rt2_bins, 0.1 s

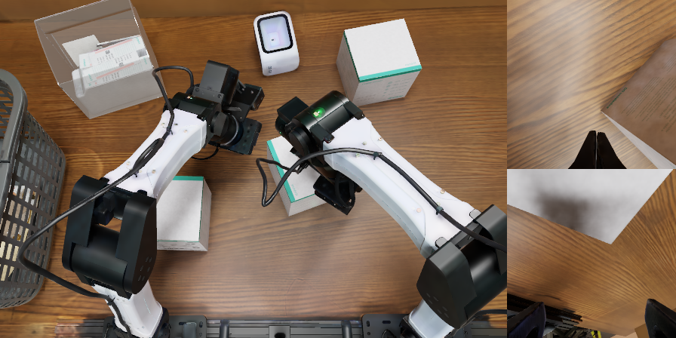R 250 -137 172, -3 -42 -90, 77 -59 25, 64. L 378 60 95, 18 -39 -90, -41 -87 29, 0. Camera 30 24 915, 33 3 -94, -1 -100 -4

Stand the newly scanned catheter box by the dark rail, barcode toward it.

0 133 124 129 148 130 139 94 121 131 128 134 110 128 255
